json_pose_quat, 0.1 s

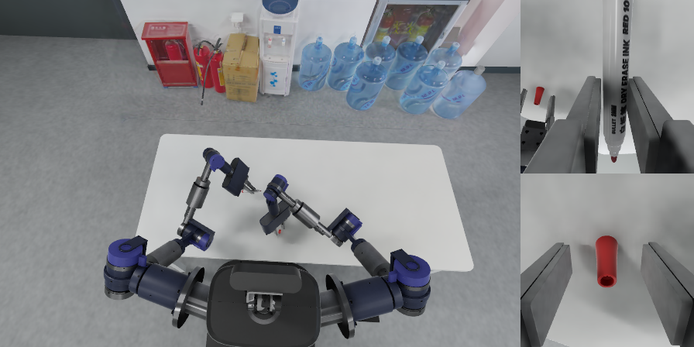R 310 -63 27, -17 -18 -97, 71 -70 0, 39. L 477 79 113, -15 -57 -81, 97 -26 0, 14. Camera -95 7 1405, 46 3 -89, 5 -100 0
{"right": {"position": [0.310, -0.063, 0.027], "rotation": [0.050, 0.915, 0.382, -0.116], "gripper": 0.039}, "left": {"position": [0.477, 0.079, 0.113], "rotation": [0.192, 0.753, 0.579, -0.246], "gripper": 0.014}}

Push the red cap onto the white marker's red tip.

{"right": {"position": [0.310, -0.063, 0.024], "rotation": [0.051, 0.916, 0.381, -0.118]}, "left": {"gripper": 0.000}}
